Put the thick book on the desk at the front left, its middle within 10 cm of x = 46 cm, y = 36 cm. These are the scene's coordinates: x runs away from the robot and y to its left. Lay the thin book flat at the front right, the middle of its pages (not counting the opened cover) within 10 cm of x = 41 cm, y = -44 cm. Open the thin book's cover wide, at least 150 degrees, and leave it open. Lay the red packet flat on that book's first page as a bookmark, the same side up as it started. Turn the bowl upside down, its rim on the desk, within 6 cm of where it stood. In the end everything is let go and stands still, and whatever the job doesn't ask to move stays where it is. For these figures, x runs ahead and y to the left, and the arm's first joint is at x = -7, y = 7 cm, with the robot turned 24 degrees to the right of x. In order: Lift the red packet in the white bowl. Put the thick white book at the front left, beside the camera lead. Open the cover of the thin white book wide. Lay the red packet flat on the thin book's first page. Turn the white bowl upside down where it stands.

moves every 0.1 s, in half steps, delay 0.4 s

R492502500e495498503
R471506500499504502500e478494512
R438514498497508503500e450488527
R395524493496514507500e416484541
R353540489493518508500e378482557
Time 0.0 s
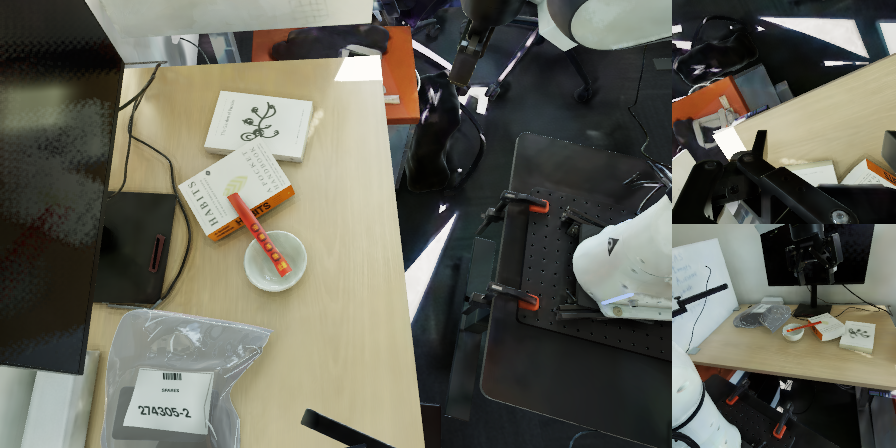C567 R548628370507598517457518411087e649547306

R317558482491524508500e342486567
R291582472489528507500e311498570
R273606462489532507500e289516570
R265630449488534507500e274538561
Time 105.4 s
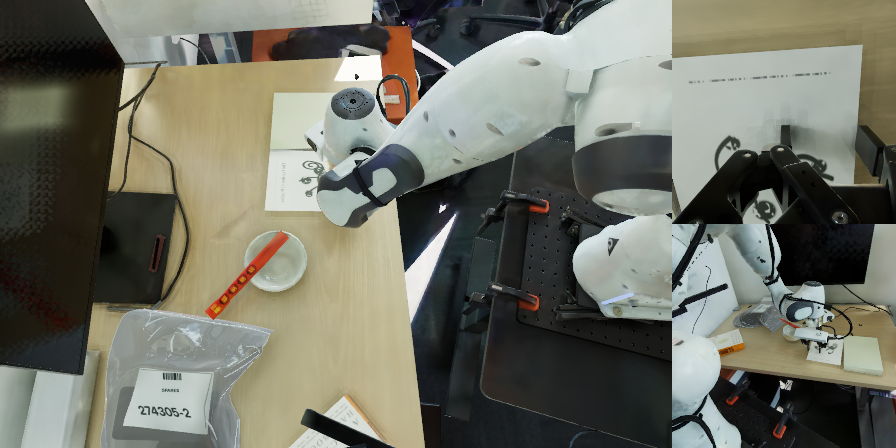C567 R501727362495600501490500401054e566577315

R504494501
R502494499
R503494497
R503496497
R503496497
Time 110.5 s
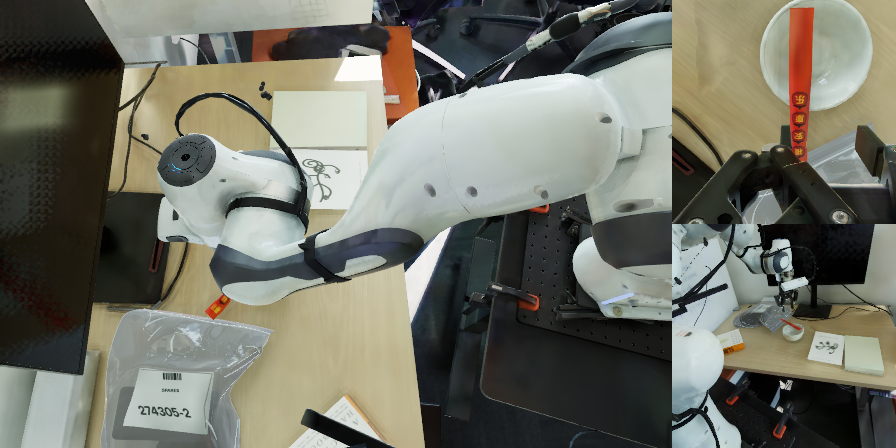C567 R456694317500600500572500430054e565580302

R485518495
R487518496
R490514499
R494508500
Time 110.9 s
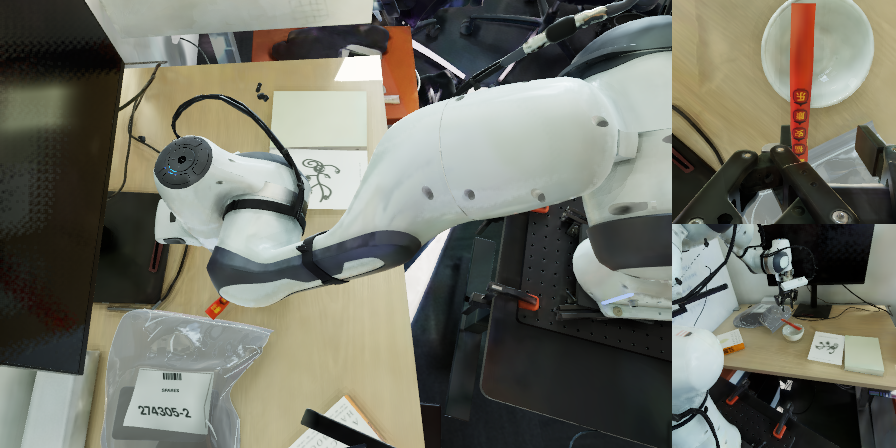C567 R455695317500600500572500430054e564581302

R498500501
R500496500
R502494499
R502496499
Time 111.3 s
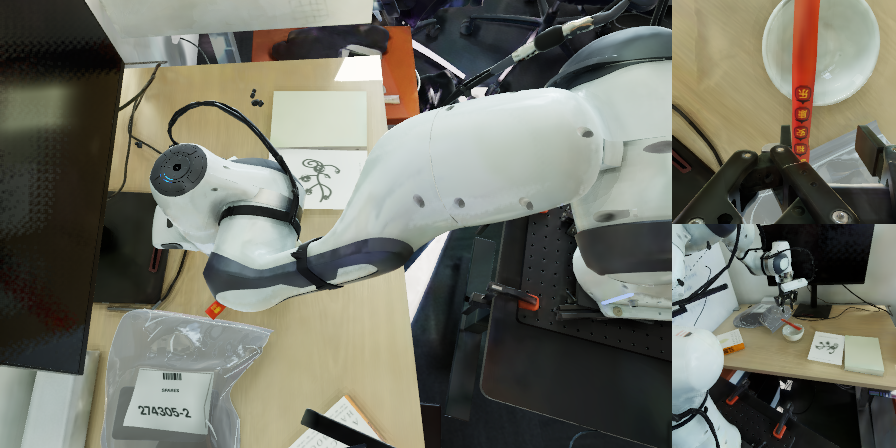C567 R453697316501600500572500431054e562583302

R503496497
R504498499
R504498499
R504496499
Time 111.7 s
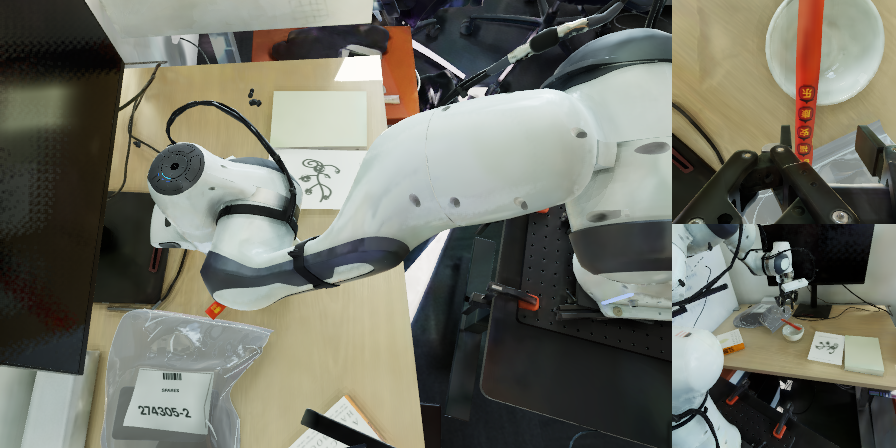C567 R453697316500600500572500431054e562583302

R504496499
R504498499
R504498499
R504498499
R504498499
R504498499
R504498499
R504500499
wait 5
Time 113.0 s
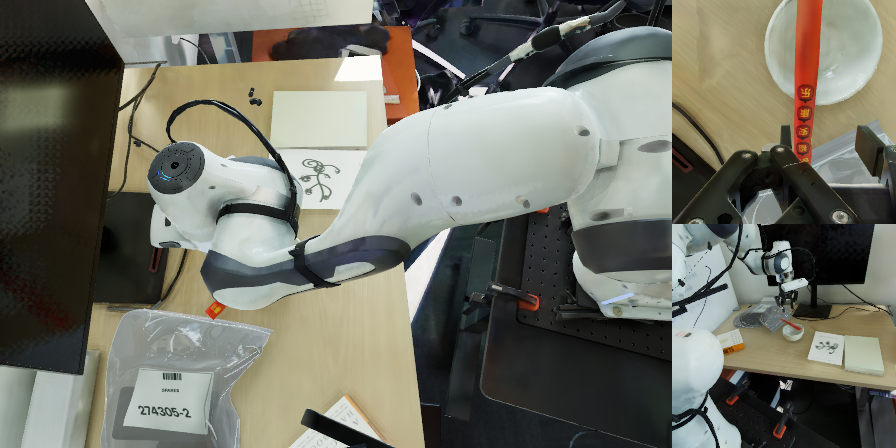C567 R453697317501600500572499431054e562583302

hold
R491528495502500499500
R483558488505498497500
R475582486507498496500
R467600486510500495496
R457602489512500495500
R454592492511502497500
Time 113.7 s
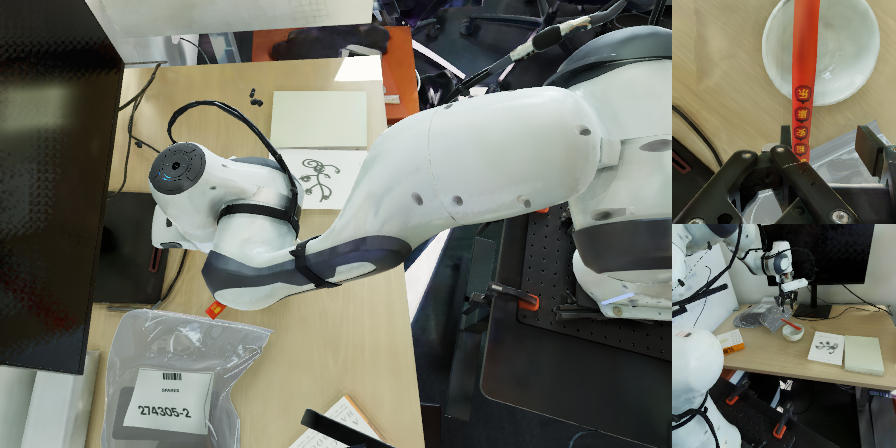C567 R454699315502600499573498431054e561585302

R456578495511502497500
R461558497509504498500
R468546501509504498500
R474538503507504498500
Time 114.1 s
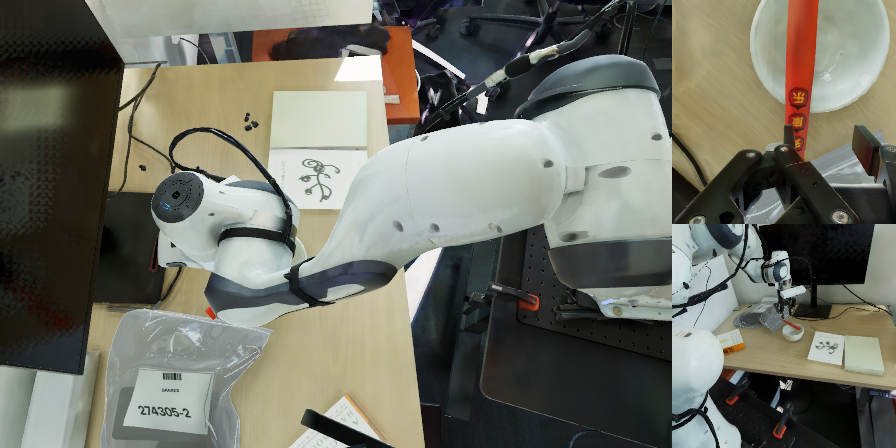C567 R453711313505600502574498433049e558593300

R477534506506504500500
R481534507506504500500
R483534509506506500500
R483534509506506500500
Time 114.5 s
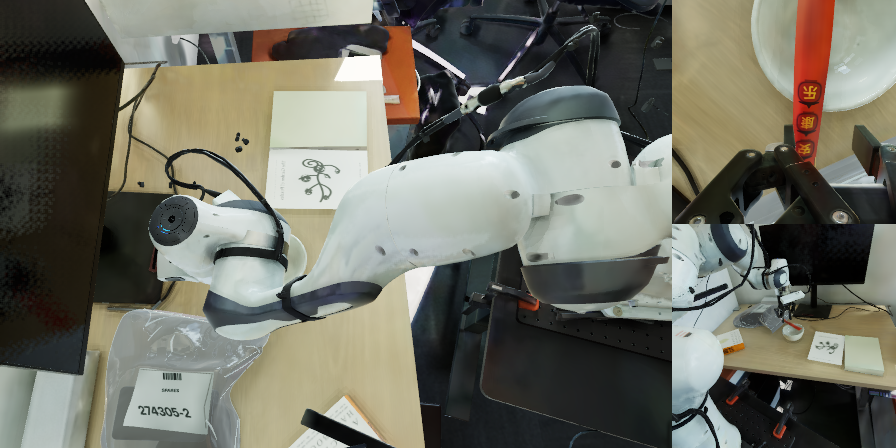C567 R451717312506600504574498433049e555599300

R481534509506506500500
R481530509504504501500
R481524509504504501500
R481520507504504501500
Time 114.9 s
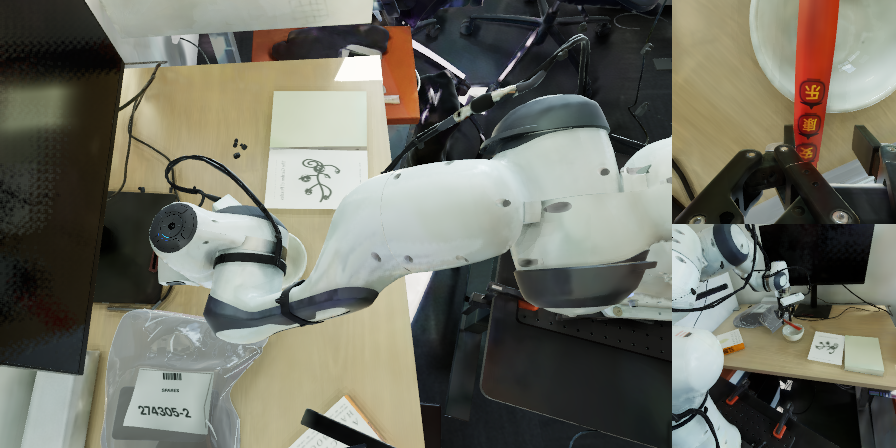C567 R451720312506600504574498433049e554602300

R481516507
R482514505
R484514505504504501460
R484514504504504501460
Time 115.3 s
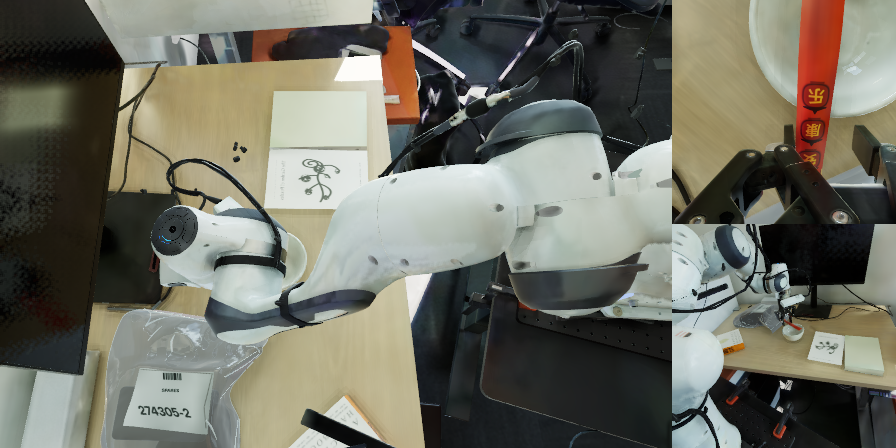C567 R450722312506600505574498433049e554604300

R489508503504502501460
R491502502502502501464
R496496501502500501473
R499494502501500498476
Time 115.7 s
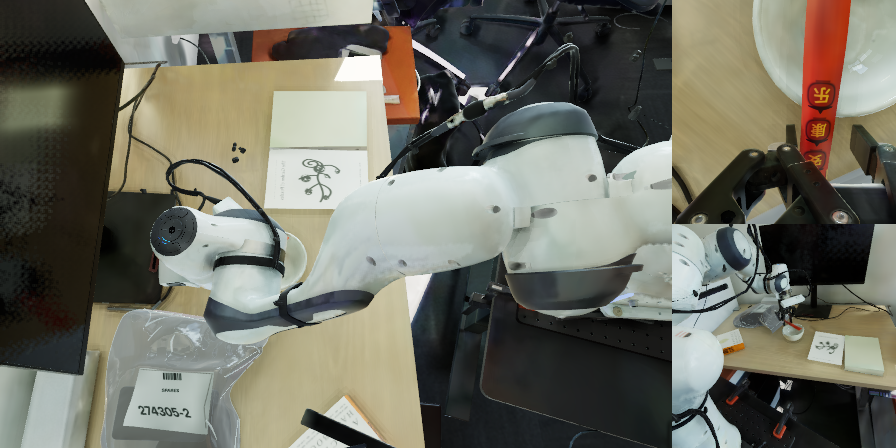C567 R449723312506600505573499432036e553605300

R501496502501500498476
R503498503500500500476
hold
hold
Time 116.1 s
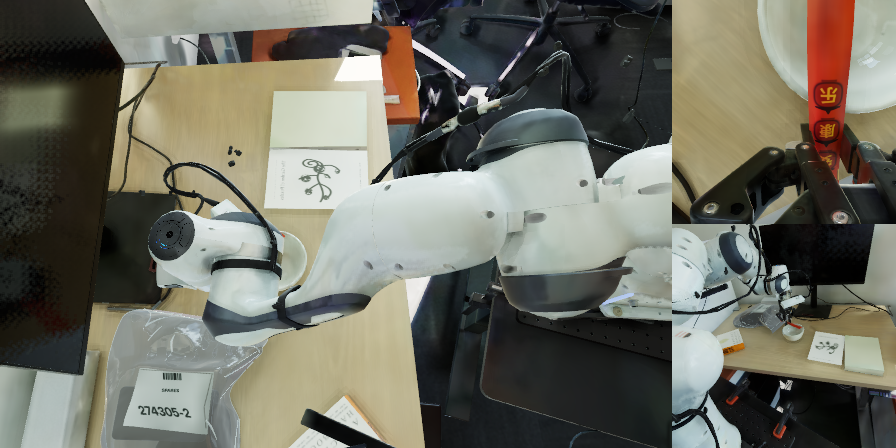C567 R448724312506600506573500431024e553607300

hold
hold
hold
hold
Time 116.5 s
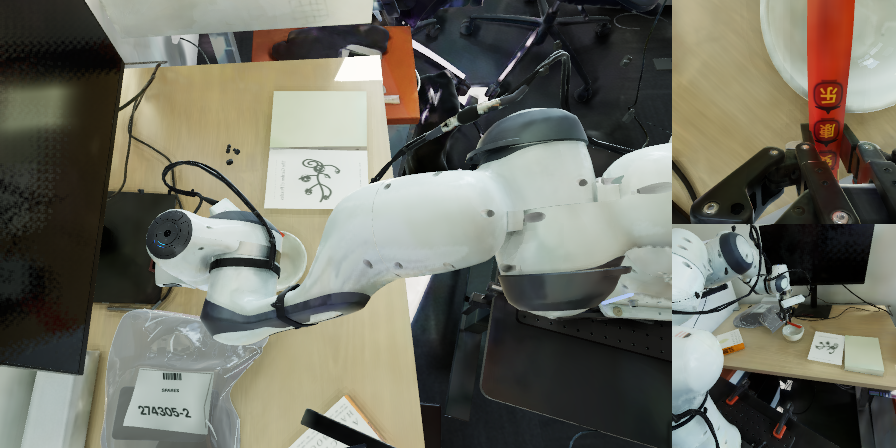C567 R448724313506600506573500431024e553607300

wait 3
R499496498
R499496498
R501496498
R501496498
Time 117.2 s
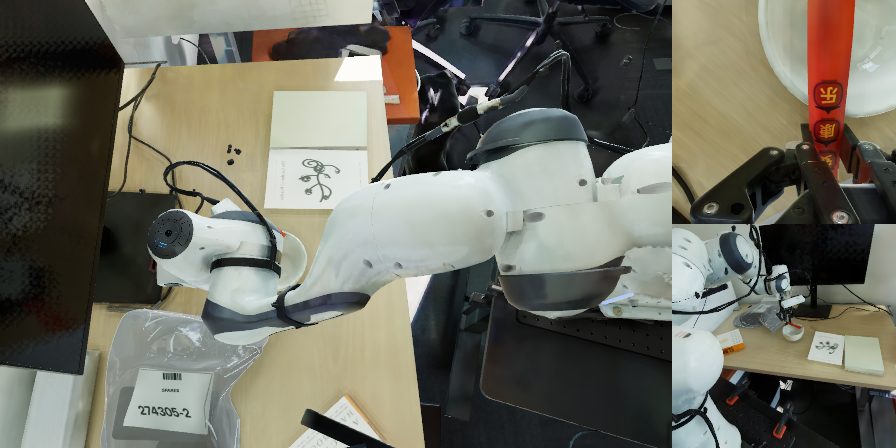C567 R448724313506600506573500431024e553607300

R502496499
R502496499
R501496498
hold
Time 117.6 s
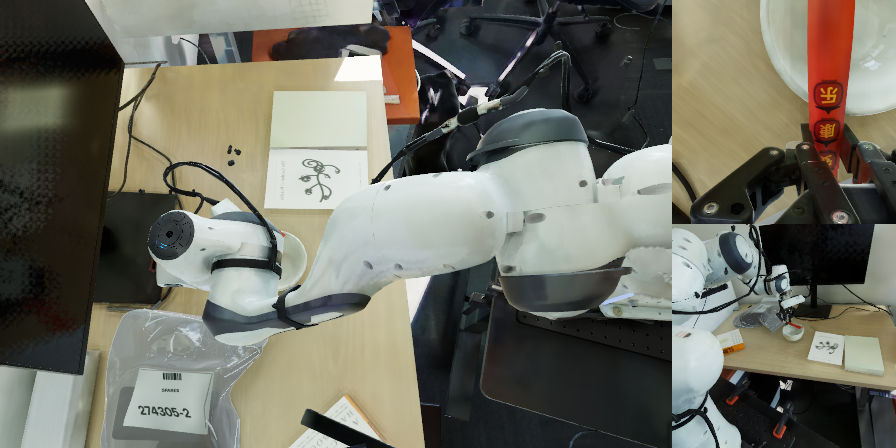C567 R448724313506600507573500431024e553607300

hold
hold
hold
hold
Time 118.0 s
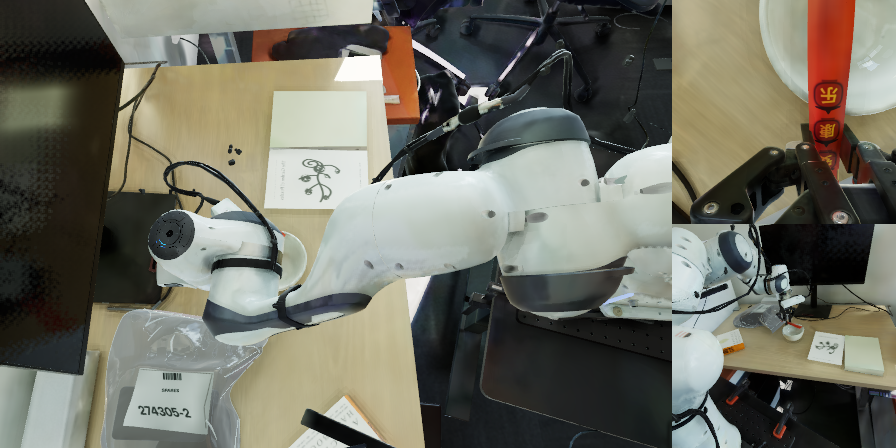C567 R448724313506600506573500431024e553607300

R501470498
R500438500
R511428526500504500490
R524430551499510498490
R532452554497510495490
R541472565497512495490
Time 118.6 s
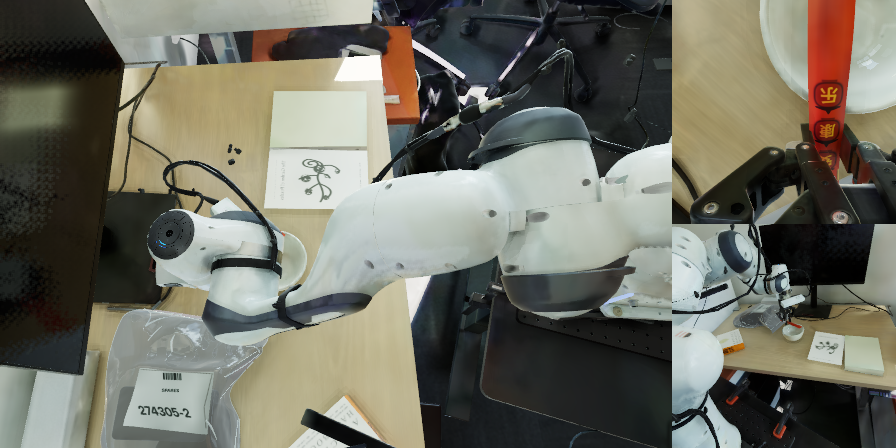C567 R447722313505600506573501431024e553605300

R543486572495514496490
R543492580494516498490
R531496564496512501490
R526496564495512503490
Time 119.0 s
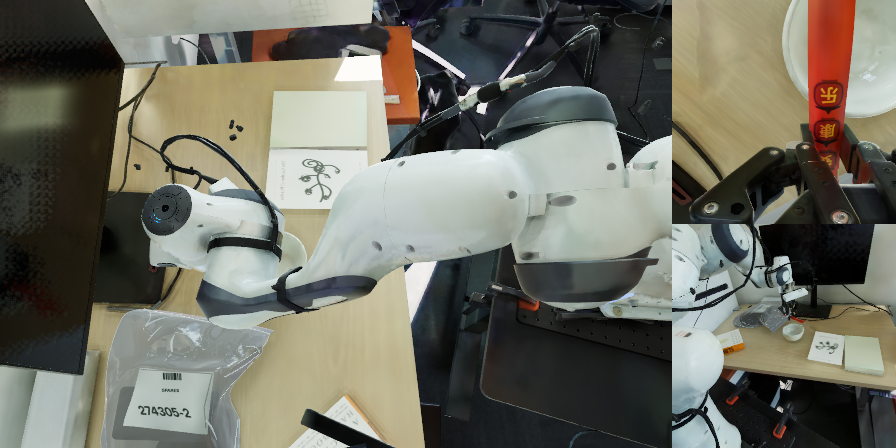C567 R450712322504600507569502427024e555598302

R526496566497514503490
R527498575496516505490
R521498561496512505490
R522500565494514505490
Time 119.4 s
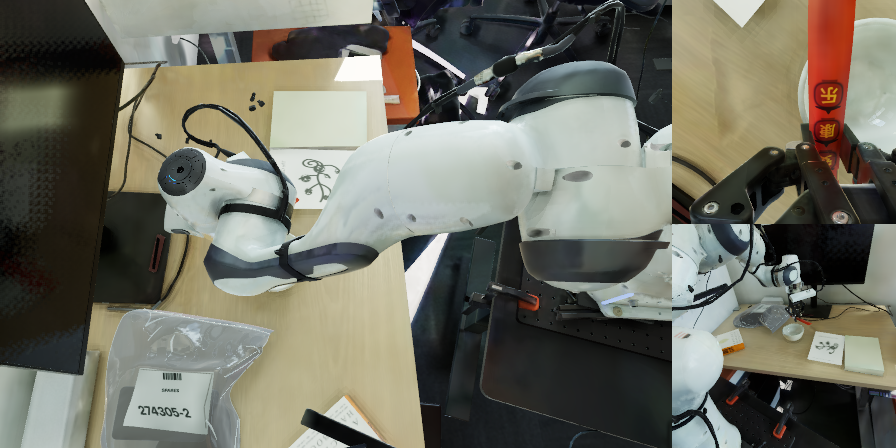C567 R455712334506600506563501423024e556594305

R523502570494516505490
R524506578496520505490
R517504562496516505490
R518506564496516505490
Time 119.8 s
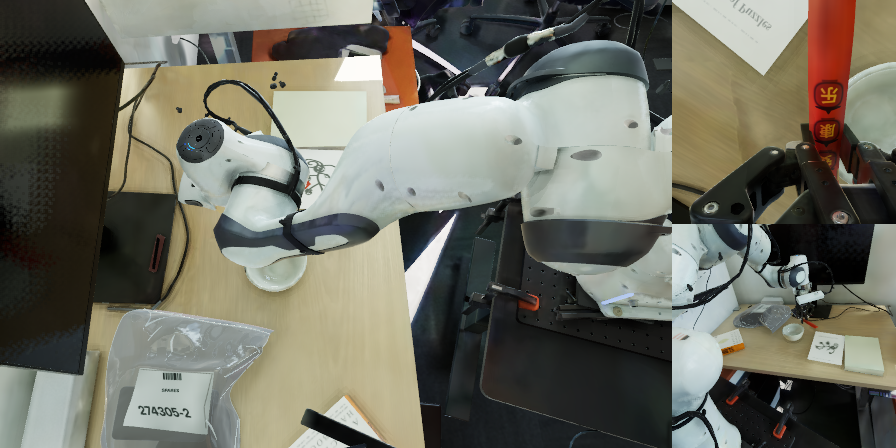C567 R459712343505600505558501418024e557592308

R518506566496516505490
R520508577496520505490
R514506563496516505490
R513506567496516505490
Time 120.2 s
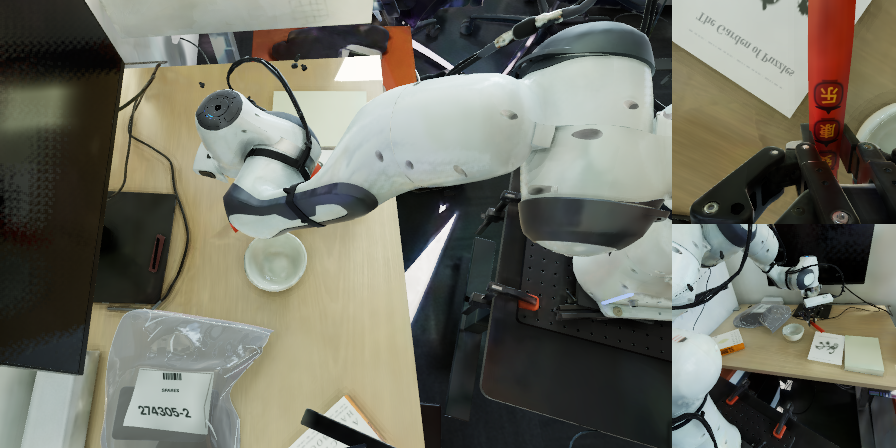C567 R464713356504600504549501413024e558590312

R514508569496516505490
R516510578498518506490
R512510564498514506490
R513512569498516506490
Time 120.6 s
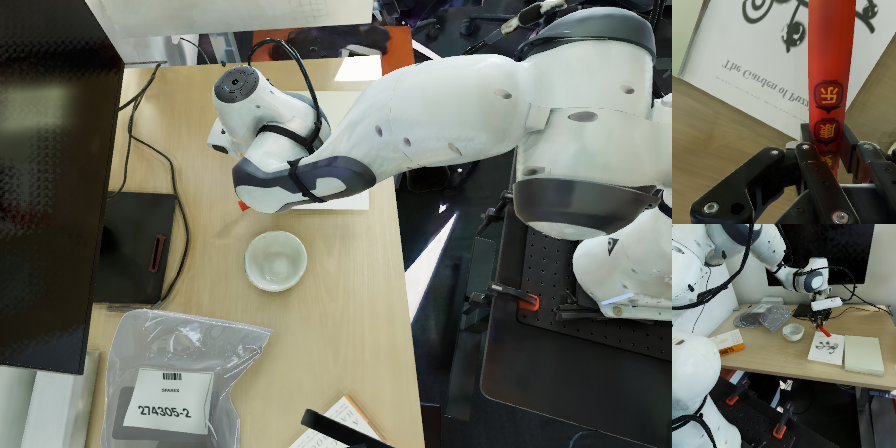C567 R467714366503600503541501409024e558590316

R511514572498518506490
R515516582498520506490
R509514567498516506490
R507518573498516506490
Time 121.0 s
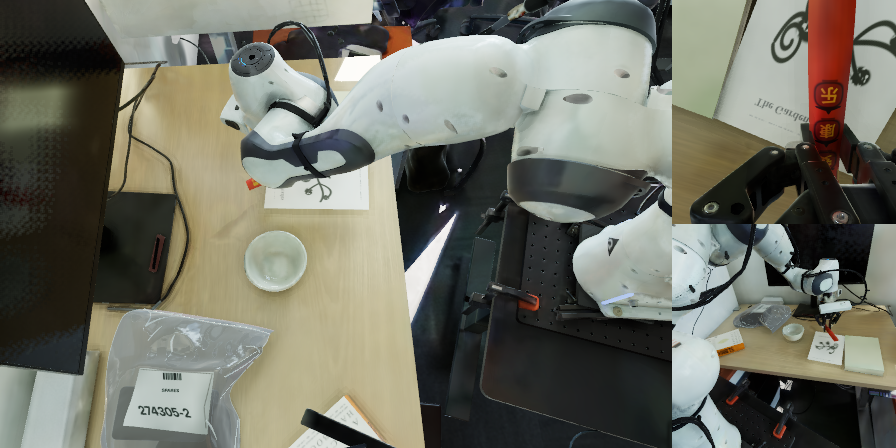C567 R471715376502600502533501406024e558590321

R508520576498516506490
R509524586500518506490
R503522572501514504490
R501522578501516504490
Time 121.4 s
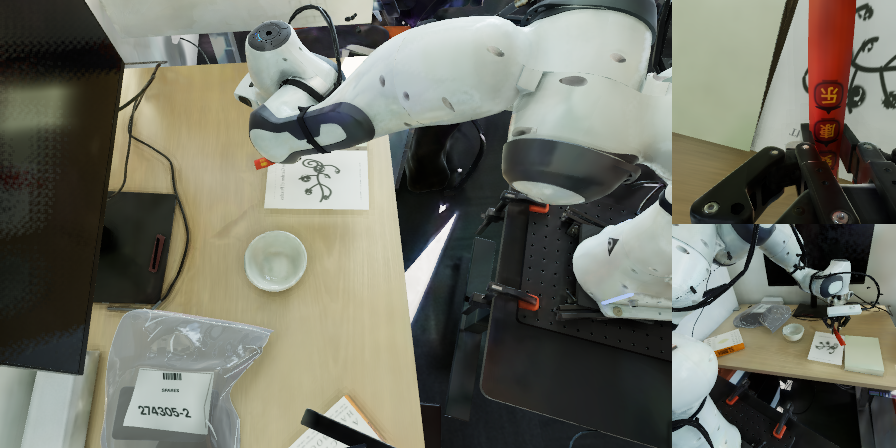C567 R476716388500600501522500402024e559590326

R498522581501516504490
R499524592500518506490
R496522576499516504490
R494528574499516504490
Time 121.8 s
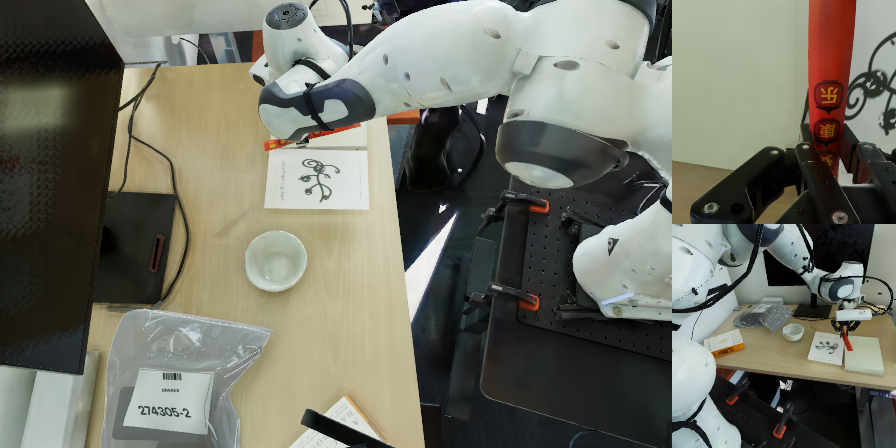C567 R481717398499600500514500401024e559592330

R491530564499514504490
R489532557499514504490
R489530549499512502490
R485534535499510502490
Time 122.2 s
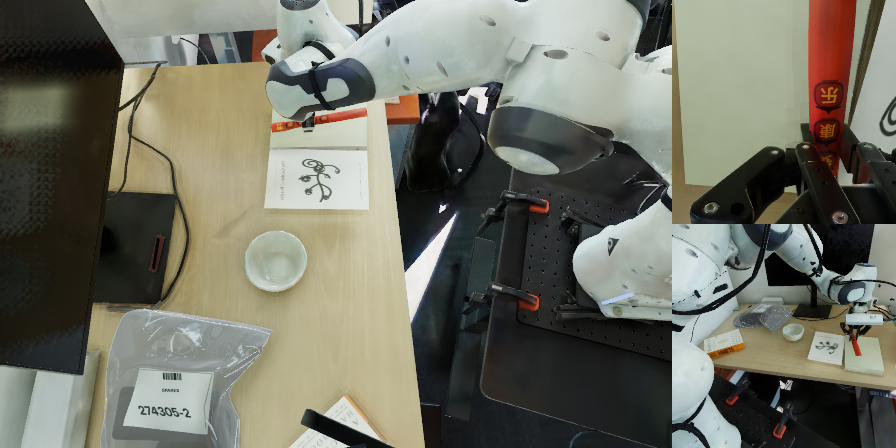C567 R485718410497600500505501400024e559594335

R480536523499506502490
R477538514
R476538511
R476536511
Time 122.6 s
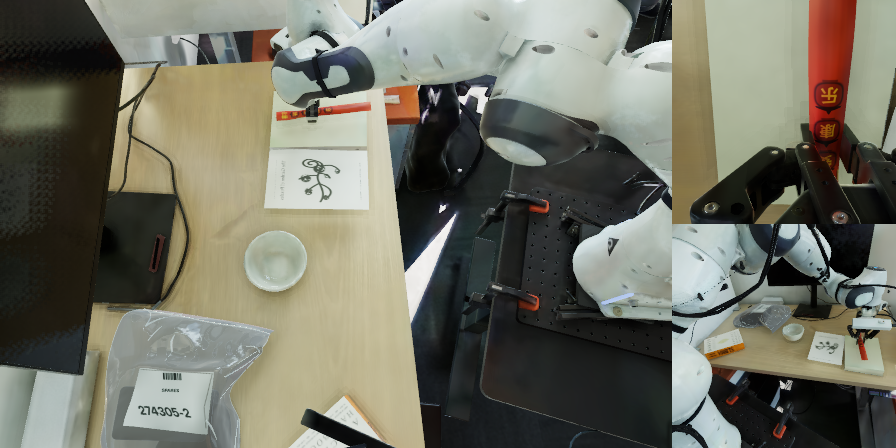C567 R487721416496600500500500400024e559597339

R476532511
R475532513
R474530511
R474526511
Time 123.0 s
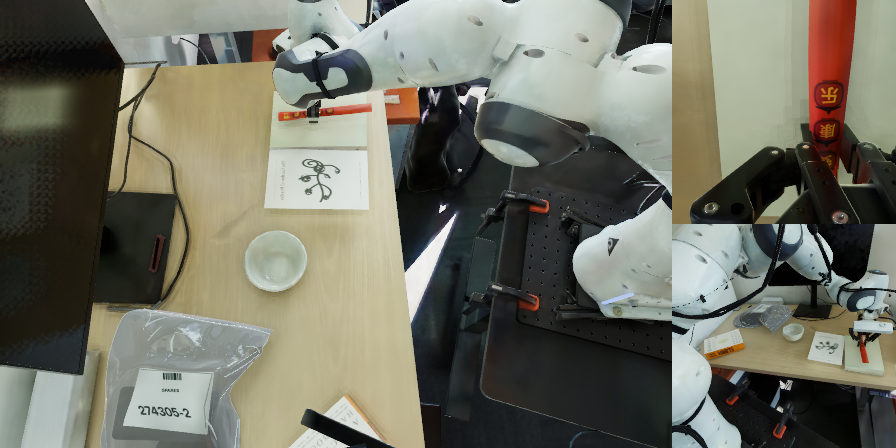C567 R487724416497600500500500400024e559600339

R474522509
R474520509
R474518509
R474516509
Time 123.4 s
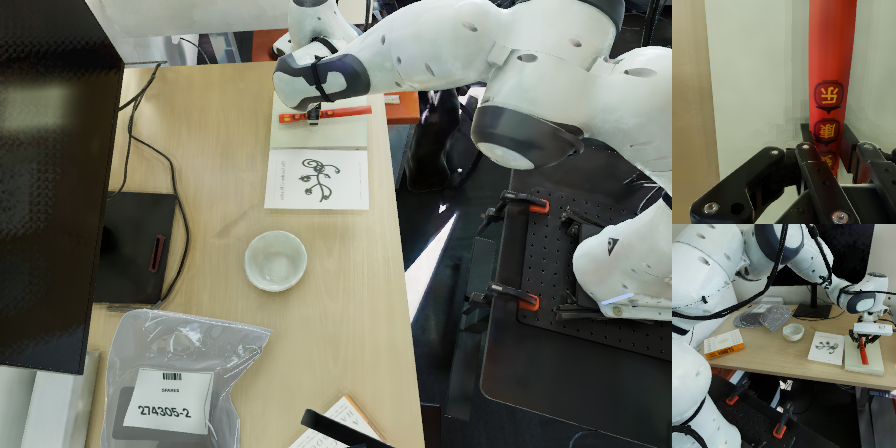C567 R487726417497600501500501400024e558601340

R474516509
R477514508
R479510506
R485506502
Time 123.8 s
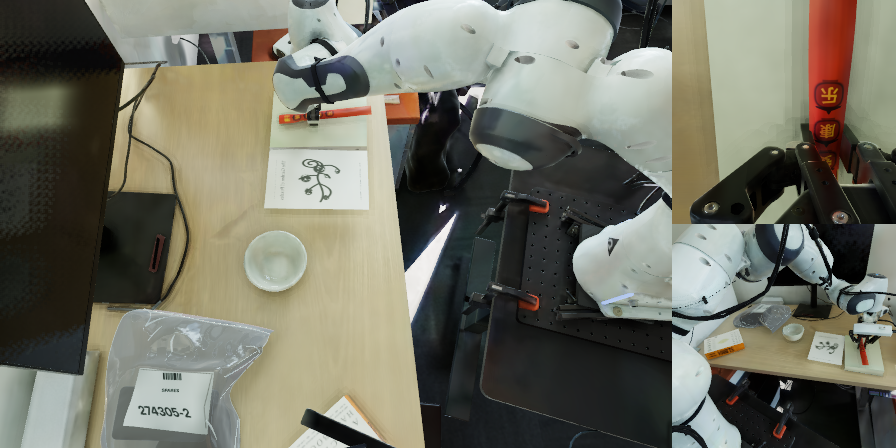C567 R487727417497600501500501400024e558602340

R492506500
R497506497
R499506496
R502506494
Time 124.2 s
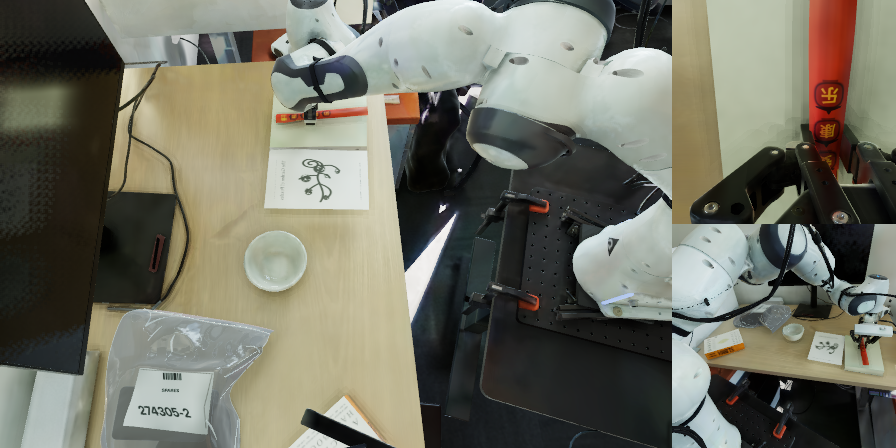C567 R484728418495600501498500400024e558604341

R504506495
R504506495
R504504495
R504504495
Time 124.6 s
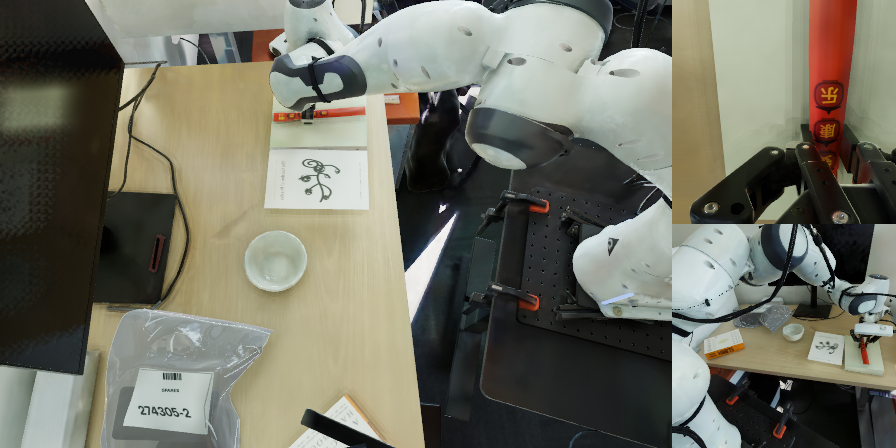C567 R483728418495600501498501400024e558605342

R504502495499500498517
R504500495499500498517
R504470495499500498520
R506440495499500498512
R503410478498498501500
R503384457495498503500
R502370419491496508500
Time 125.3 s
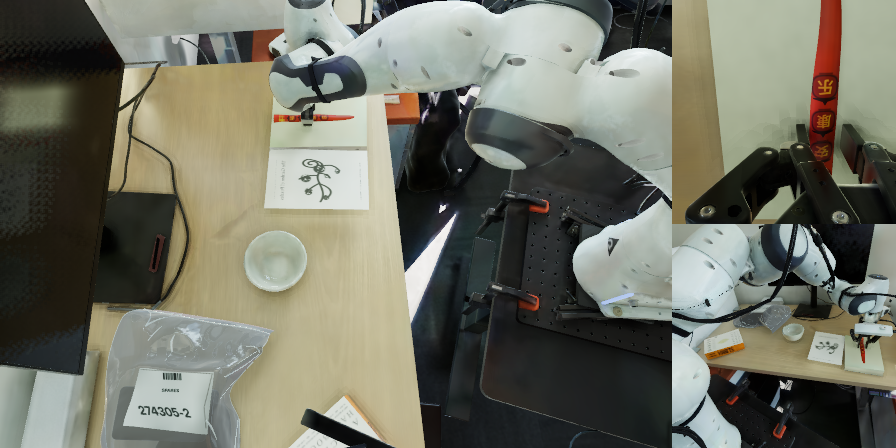C567 R483728418495600500498500400040e558604342

R506368383488494511500
R519400395489496507500
R526422395488494511500
R528442400489492515500
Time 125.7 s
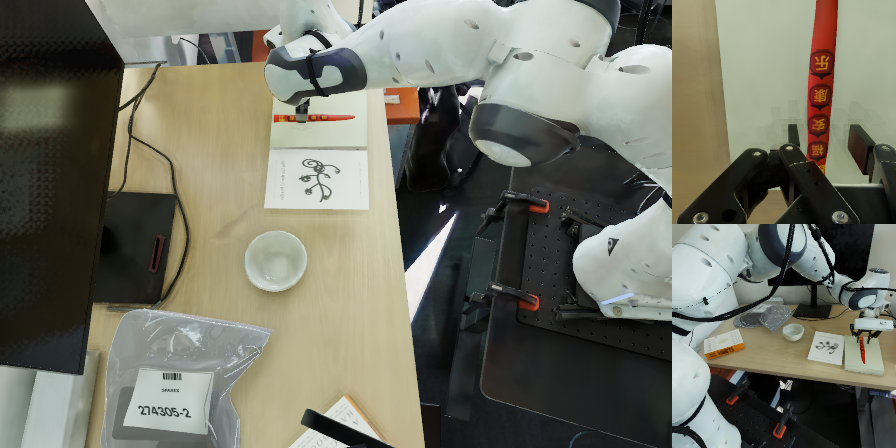C567 R478718417490600501499501400043e559599340

R525450403488492519500
R519456395486490525500
R515456388487488529500
R517458390486486531500
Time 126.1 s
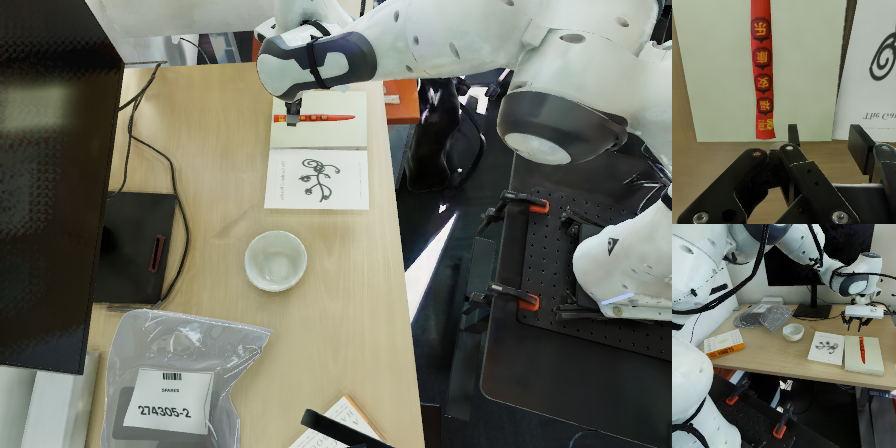C567 R475707403484599496499496400043e562588334

R517460388486486531500
R519460391486486531500
R517460395488486532500
R517460395488486532500
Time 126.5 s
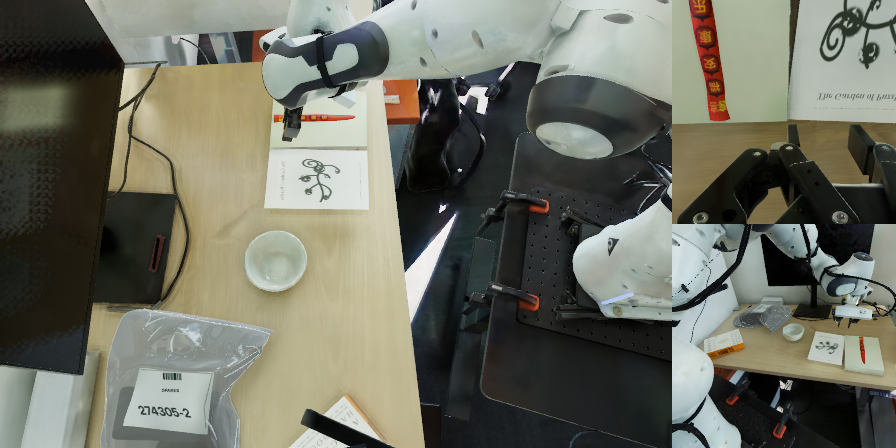C567 R472704388469594488503488401043e566580332

R516460392488486534500
R519462403491486531500
R518460405494486527500
R517458403496488522500
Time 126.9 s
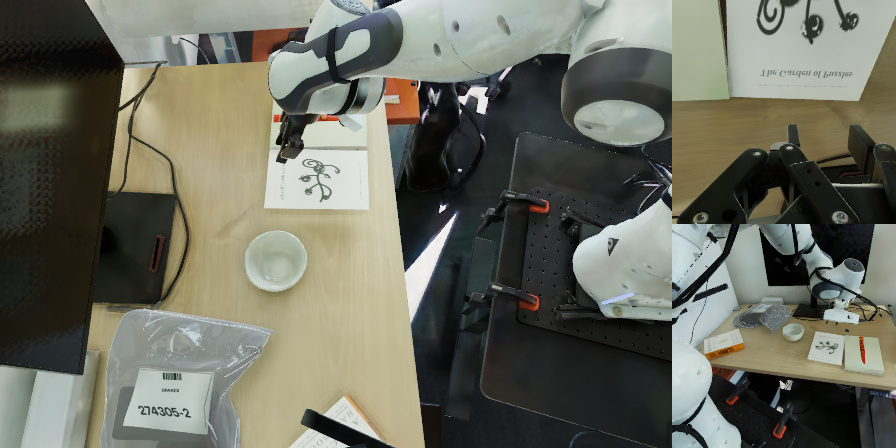C567 R469703376457588480509482402043e570575332

R514456398498488520500
R517460417500490515500
R517464415499490516500
R518470420499490516500
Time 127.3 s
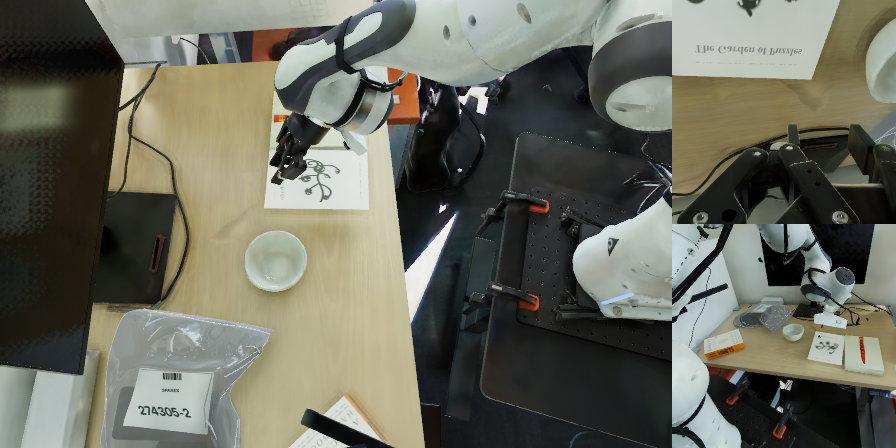C567 R467700361444578472515476404043e573572332

R520474427502490515500
R525494447503490511500
R527508466504492507500
R529516482505494506500
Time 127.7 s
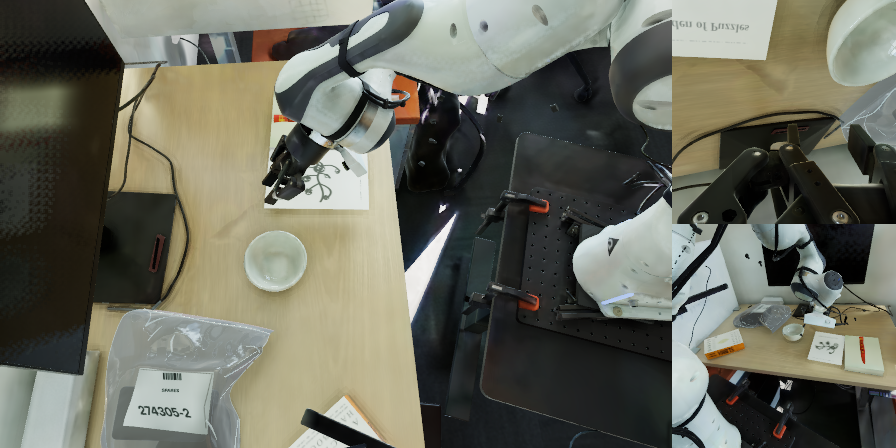C567 R464697349439572468519474405043e574570330

R526522489505494506500
R522522490505492506500
R520518489505492504500
R516514490503492505500
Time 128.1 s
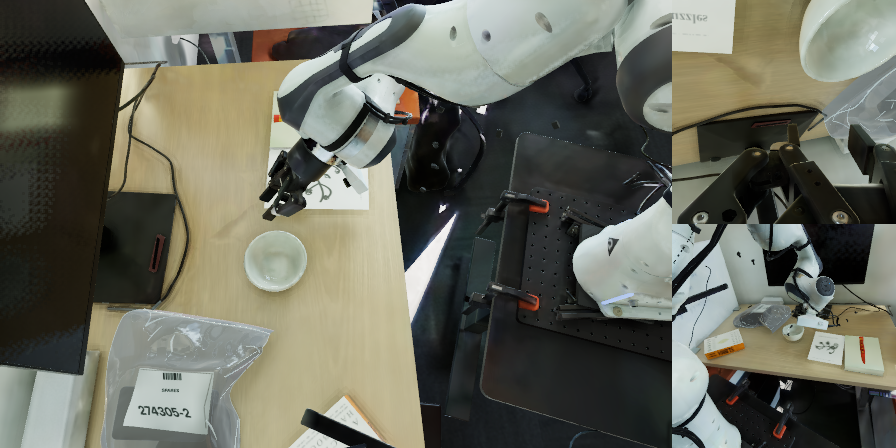C567 R464699344437570467521474406043e574570330

R512510489503492505500
R509508490502492507500
R507504490502492507500
R505498491502492507500
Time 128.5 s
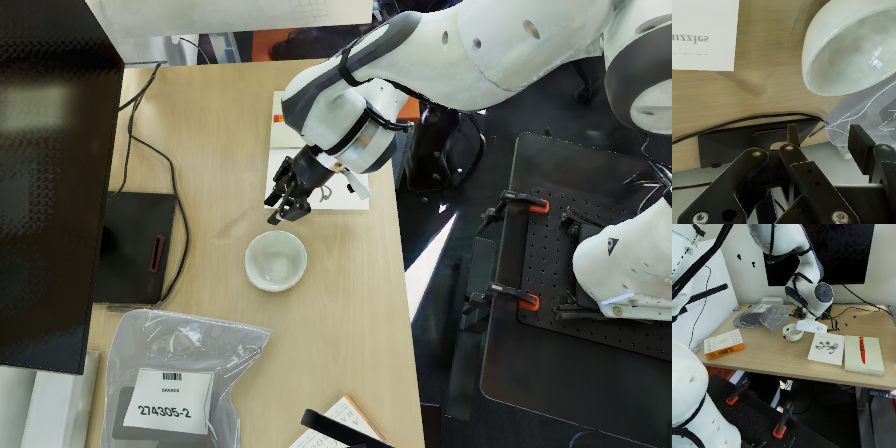C567 R466704344437570467521474406043e572572331

R505494491503492505500
R505490491503492505500
R507488492503492505500
R507488492503492505500
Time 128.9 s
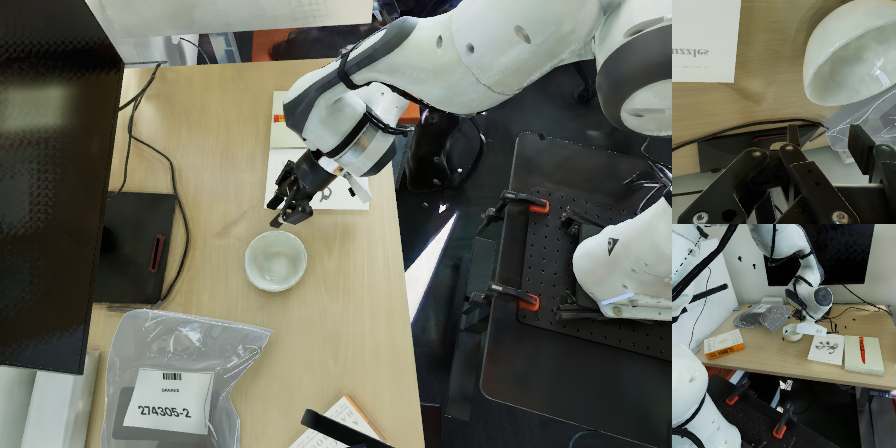C567 R466706343436570467521475406043e572573331

R509488492501494504500
R508490494
R509490497
R511492497
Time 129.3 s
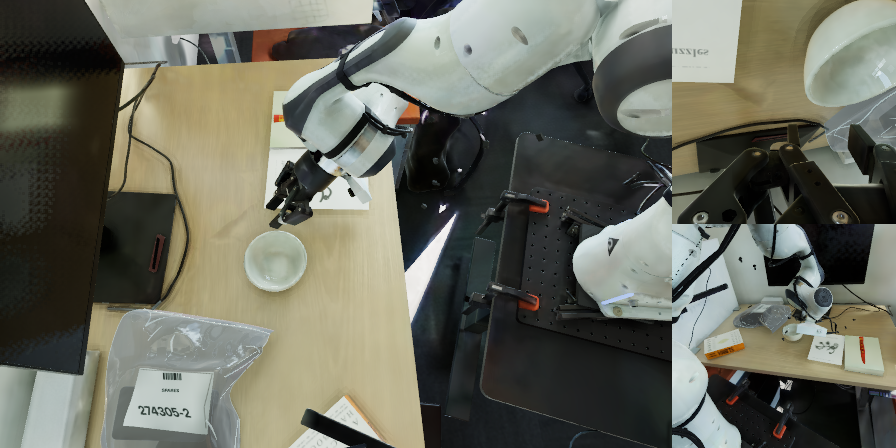C567 R466706343436569466523476406043e571573331

R511492497
R509494498
R506494500
hold
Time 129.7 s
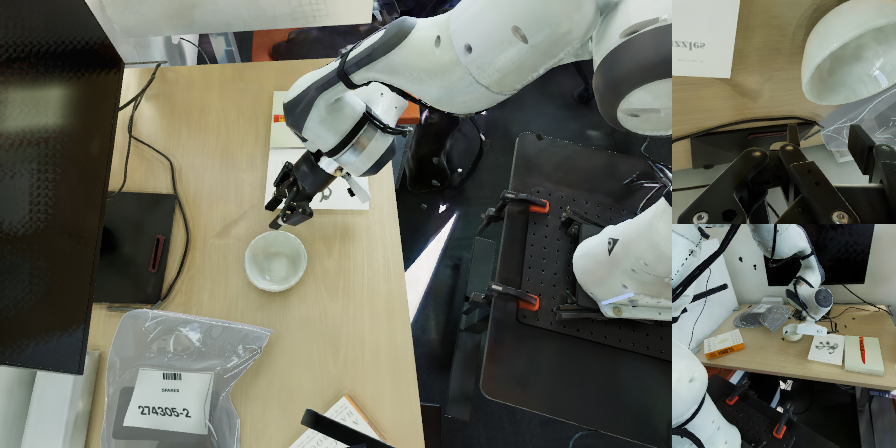C567 R466706343436568465525476406043e572573331

hold
hold
R498504501
R498504501
